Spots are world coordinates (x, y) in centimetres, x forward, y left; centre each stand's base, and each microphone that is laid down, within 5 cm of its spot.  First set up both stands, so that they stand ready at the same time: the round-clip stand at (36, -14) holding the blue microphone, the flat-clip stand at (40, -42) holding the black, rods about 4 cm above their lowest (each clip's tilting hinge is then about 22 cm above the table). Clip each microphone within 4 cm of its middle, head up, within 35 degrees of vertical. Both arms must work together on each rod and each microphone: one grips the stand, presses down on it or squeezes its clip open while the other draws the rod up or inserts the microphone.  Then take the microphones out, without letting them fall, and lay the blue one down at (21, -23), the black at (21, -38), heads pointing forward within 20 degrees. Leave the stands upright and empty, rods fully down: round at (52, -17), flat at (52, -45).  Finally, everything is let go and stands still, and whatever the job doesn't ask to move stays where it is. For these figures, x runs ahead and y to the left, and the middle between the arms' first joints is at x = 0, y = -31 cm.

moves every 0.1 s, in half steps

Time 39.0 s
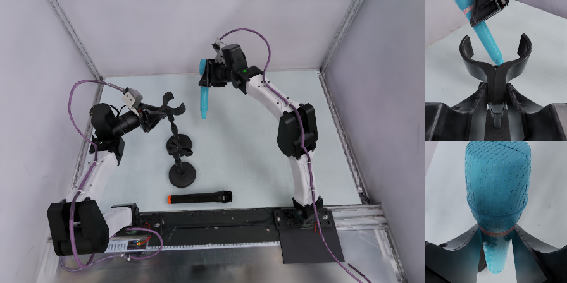C561 R490682423431548555573547550034 L458669378576506564565493424019

R445360439579432512490 L479506527511484511490
R442364431581432512490 L478506529510484509490
R438372417581432512490 L476506529510484509490
R437378409583432514490 L476506529510484509490
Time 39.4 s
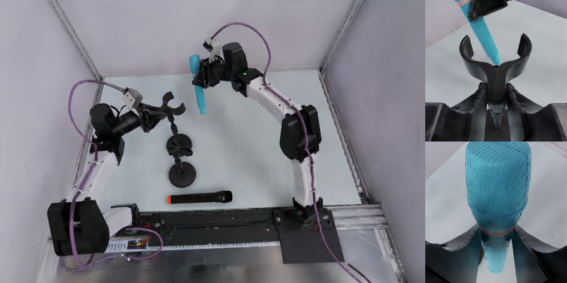C561 R482673417416532544553530579034 L458669378576506564565494424019

R439384401581432514490 L479504527511484511490
R443390399581434516490 L479502527511484511490
R451406397571442516490 L479504527511484511490
R457422398561448513490 L479506527510484509490
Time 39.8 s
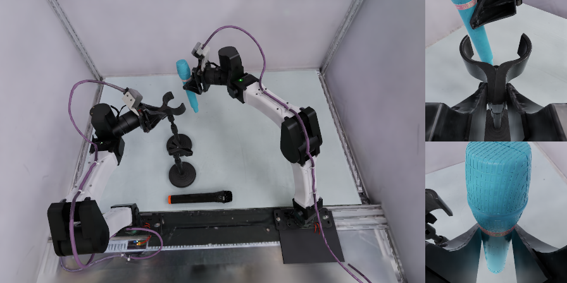C561 R474668407406519527529508595034 L458669378576506564565494424019

R469432412547460513490 L479506527510484509490
R478436427535468512490 L479506527510484509490
R491438445527478511490 L478506529509484511490
R500438458521484511490 L478506529509484511490
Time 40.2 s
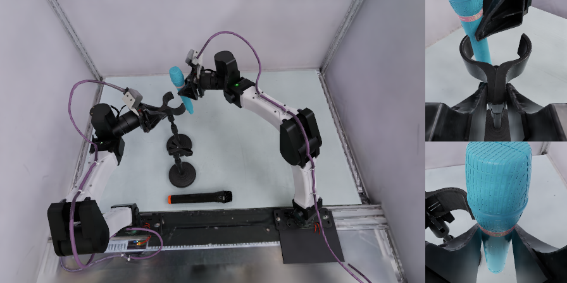C561 R469667401403516517517498598034 L458669378576506564565494424019

R504438464519488511490 L479506527510484509490
R504440464518490509490 L477504527510484509490
R504442466516490509490 L477504527510484509490
R506442466516490509490 L479506527509484511490
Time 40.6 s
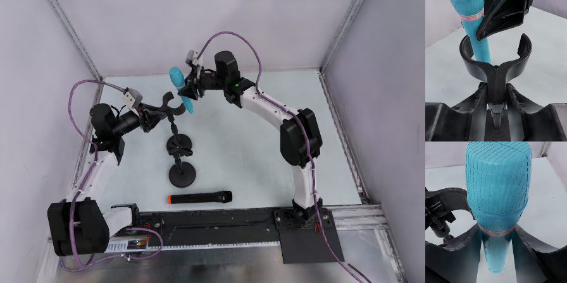C561 R469667400403515517516497599034 L458669378576506564565494424019

R504444468514492509490 L481506527509484511490
R501454476512494507490 L481506527509484511490
R499476488506496504490 L478506529510484509490
L476506529510484509490
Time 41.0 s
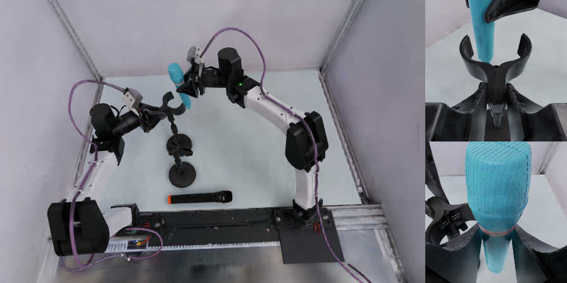C561 R470657396401509513512490599034 L458669378576506564565494424019

R500518506 L476506529510484509490
R500520508494502498490 L479504527511484511490
R500520508494502498490 L479504527511484511490
R500518508 L479504527512484509490
R500518508 L478506529510484509490
R500518506 L478506529510484509490
R498516506 L479504527509484511490
R498516506 L479504527511484511490
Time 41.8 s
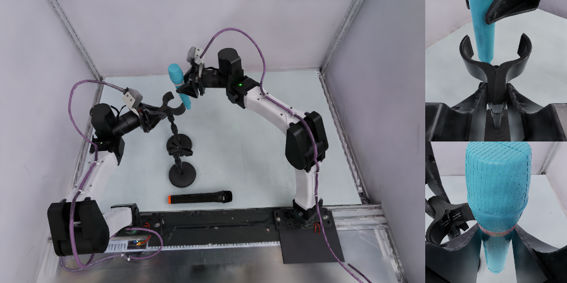C561 R470658396401509513512490599034 L458669378576506564565494424019

R498512506 L479504527511484511490
R498510504 L478506529510484509490
L476506529510484509490
L476506529510484509490
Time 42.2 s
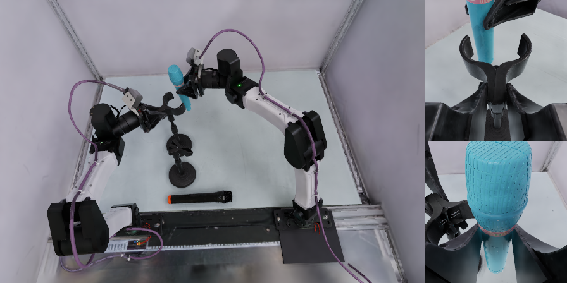C561 R469659396401510513512491599034 L458669378576506564565494424019

R502496500 L479504527511484511490
R502496502 L481504527511484511490
L479504527511484511490
L476506529510484509490
L476506529510484509490
L479504527510484509490
L481504527511484511490
L481504527511484511490
L479504527510484509490
L476506529510484509490
R500492494504502500490 L476506529510484509490
R501486490504504502490 L479506527510484509490
R499482476504504502490 L479504527511484511490
R500478460504504502490 L479504527511484511490
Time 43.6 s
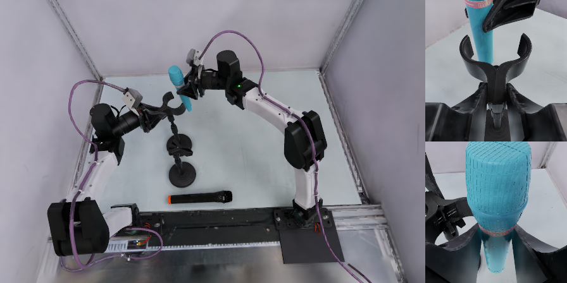C561 R469662396402512515514493599034 L458669378576506564565494424019

R489466445506502504490 L479506527510484509490
R479450437510500507490 L479506527510484509490
R471442438512498509490 L479506527510484509490
R469450444510498509490 L479506527509484511490
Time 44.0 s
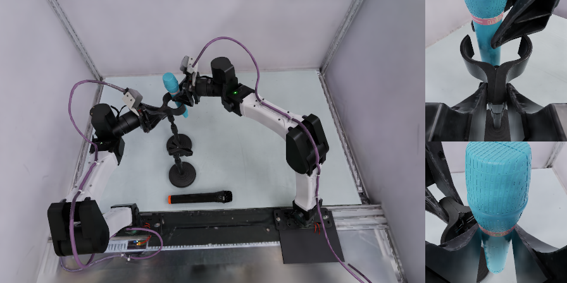C561 R466662390402513515514492599034 L458669378576506564565494424019

R476462453508496506490 L478506529510484509490
R477466449506492506490 L479504527510484509490
R479468447504488506490 L485502519510488509490
R481468445504486506490 L491502512510492509490
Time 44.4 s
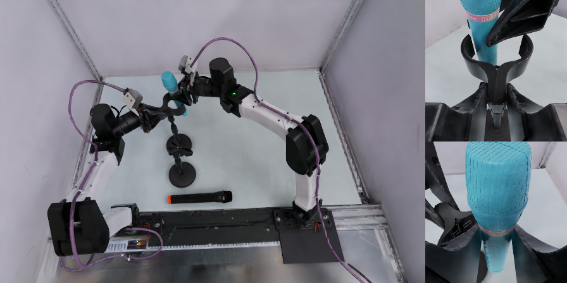C561 R465661391403512520519491598034 L458669377577506564564494424019

R481468443504486506490 L498502504510496509490
R483470445504486506490 L502504498510500509490
R485470445504486506490 L500506504508498506540
R485468447504486506490 L502506506506498506540
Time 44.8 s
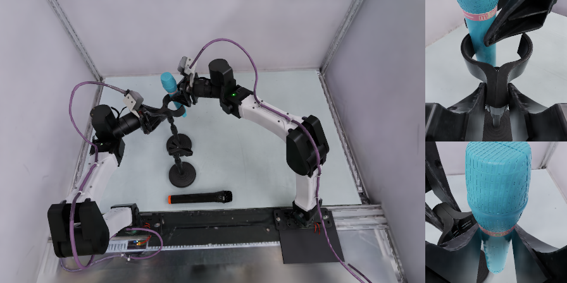C561 R464660388402511519518490598034 L458672376577508564564493423039

R484470453504486504490 L500502508508496506540
R493482472502490502490 L499472510518498507530
R506496500 L495470510518496505527
R508498504 L495466514522496505517
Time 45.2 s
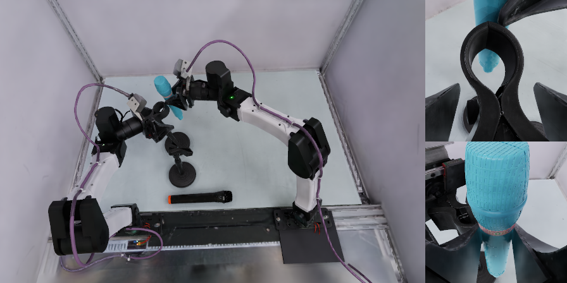C561 R461657383401509513512489599034 L459678375577514562564485424085

R508500506 L495444520532496506500
R508498506 L495438522536496506500
R508500508 L495438522536496506500
R508500508 L495438520536498506500
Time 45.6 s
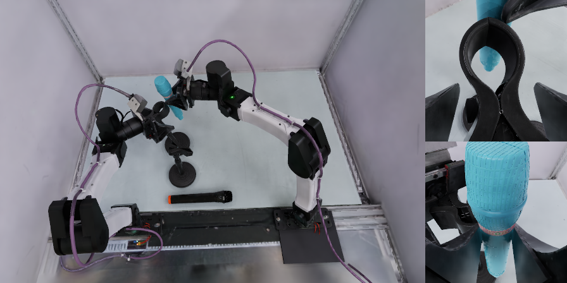C561 R461657382401509513512489599034 L459678375577515563564485425085

R506498506 L495438518534498506500
R504500506 L495442516532500506500
R502500504 L497446514528500503500
R502500506 L497452510522500503500
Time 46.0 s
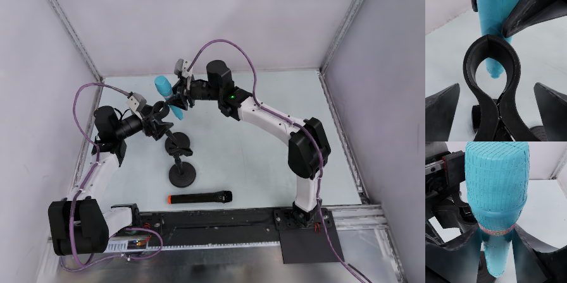C561 R462657382401509512511489599034 L458674377576510564565494424085

R502500504 L500468506514500501500
R502500504 L500484502506500500500
hold
R500500504 L500506498
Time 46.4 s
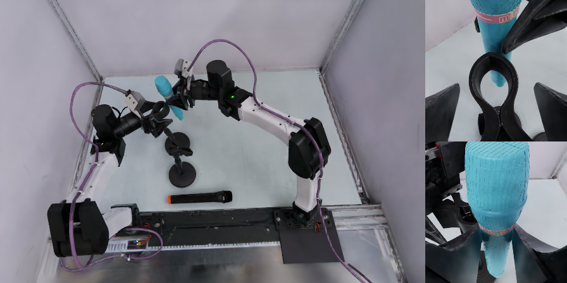C561 R462657382401510512511490599034 L458670378576507565565499424085

R500500504 L500506498
R500500504 L500506498
R500500504 L500506498
R500500504 L500506498
L500506498
L500506498
L500506500
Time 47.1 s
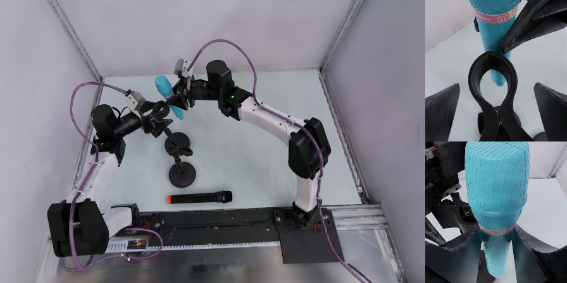C561 R462657383401510513512490599034 L458670378576507565565499424085

L500506500
L500504500
hold
hold
